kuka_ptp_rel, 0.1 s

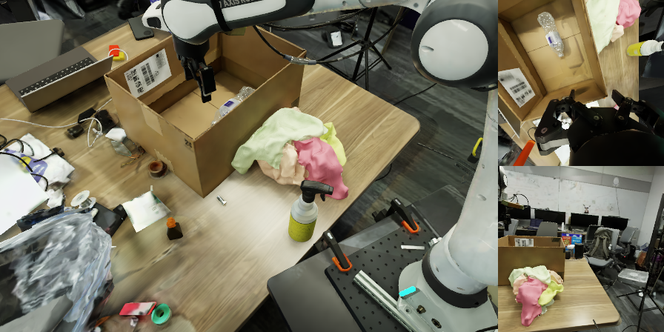R joints 14 23 17 -91 -7 112 -63, 584 311 339, -3 0 -100, -100 -7 3, 84. Camera -71 504 952, 53 -27 -81, -44 -90 0

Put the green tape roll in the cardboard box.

PTP_REL {A1 0.83, A2 -0.79, A3 0.31, A4 -1.32, A5 0.08, A6 0.52, A7 2.38}
GRIP(83.7)
